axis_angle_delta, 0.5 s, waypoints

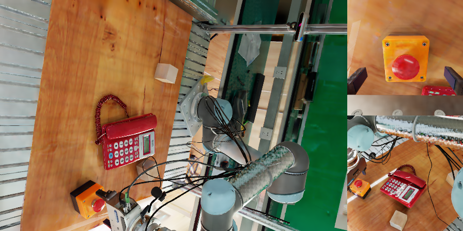R 590 319 101, 0 0 -100, 39 -92 0, 106. Camera 1078 -49 643, -81 9 -58, -58 -17 79

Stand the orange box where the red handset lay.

position: -0.1 -0.1 -4.8; rotation: -0.05 0.12 0.99 0.4; gripper: 10.6
